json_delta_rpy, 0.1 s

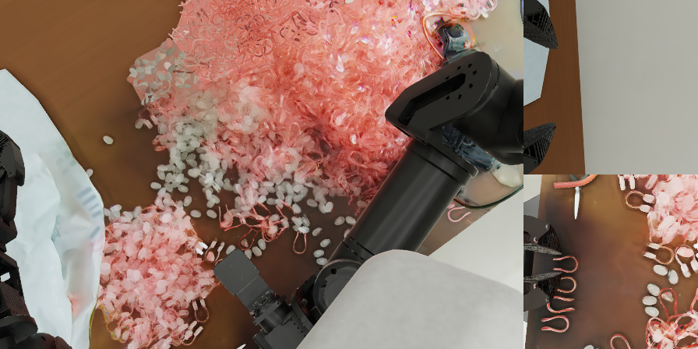R 145 5 15, 0 0 -100, 11 -99 1, 23. L 590 218 268, 94 -16 -29, -16 -99 2, 92. Camera 186 20 1069, 17 -12 -98, -57 -82 0

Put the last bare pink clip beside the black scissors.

{"right": {"position": {"x": -0.5, "y": -0.6, "z": 6.4}, "rotation": {"roll": 0.0, "pitch": 0.1, "yaw": -0.3}, "grip": 0.24}}
